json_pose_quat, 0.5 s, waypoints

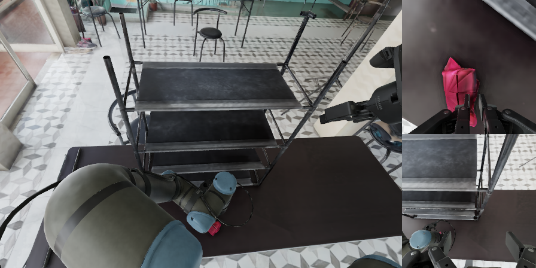R 373 -404 621, 50 2 -86, 1 -100 -2, 87. L 346 -163 53, 0 0 -100, 56 -83 0, 18. Camera 78 -2 947, 63 -14 -77, -12 -99 8
{"right": {"position": [0.373, -0.404, 0.621], "rotation": [0.010, -0.965, -0.004, -0.261], "gripper": 0.087}, "left": {"position": [0.346, -0.163, 0.053], "rotation": [0.002, -0.956, -0.292, 0.000], "gripper": 0.018}}

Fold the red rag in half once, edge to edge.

{"left": {"position": [0.345, -0.162, 0.072], "gripper": 0.030}}
